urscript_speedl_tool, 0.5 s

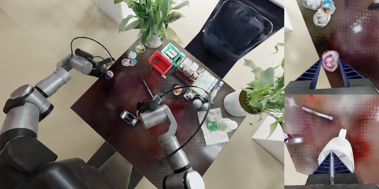R 3 872 102, -16 95 26, 73 29 -62, 9. L -226 918 354, 35 92 19, 47 0 -88, 55. Camera 932, 0 97 22, 100 0 0

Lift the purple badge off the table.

speedl(in_tool([0.000, 0.000, -0.015, 0.01, -0.01, -0.01]), a=5) # right
rq_move(233) # right
speedl(in_tool([0.006, 0.000, -0.009, 0.00, 0.01, 0.00]), a=5) # left
rq_move(152) # left
